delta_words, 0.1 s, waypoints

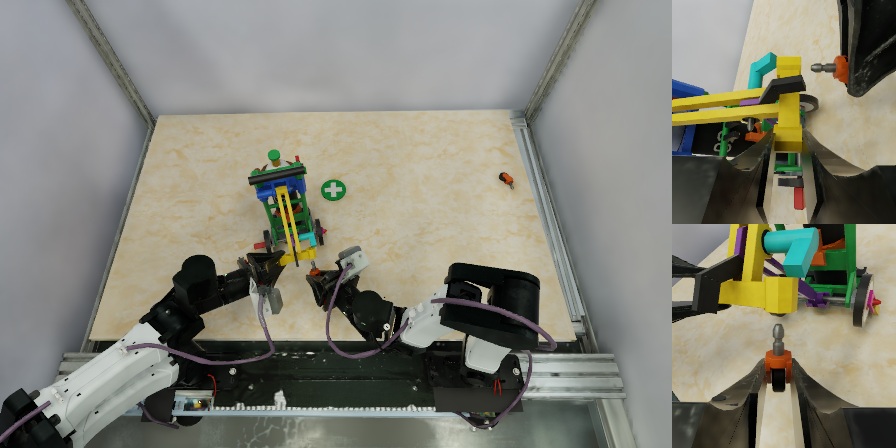R -79 836 345, -63 8 77, 75 33 58, 17. L -145 791 362, 86 21 47, 15 76 -63, 21. Camera 946, -3 87 49, 100 4 0

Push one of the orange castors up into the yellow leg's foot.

R up 4 away 4 tipaway 0 close 15 L left 1 away 1 tipaway 0 close 13
